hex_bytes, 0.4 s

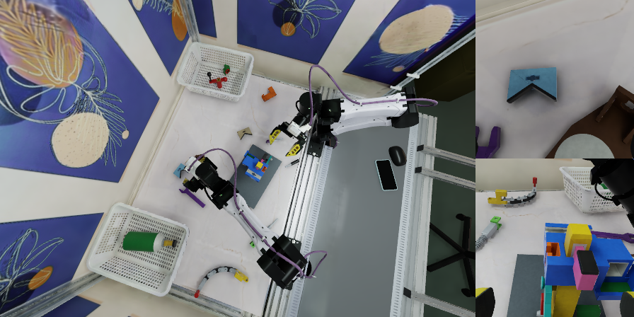R 158 637 190, -61 19 -77, -79 -11 60, 69. L -192 735 118, -68 62 40, 58 10 81, 89. Camera 847, -1 97 23, 100 1 0

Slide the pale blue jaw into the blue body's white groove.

8008008008008008003E873F73E9597EC73A79D0A3
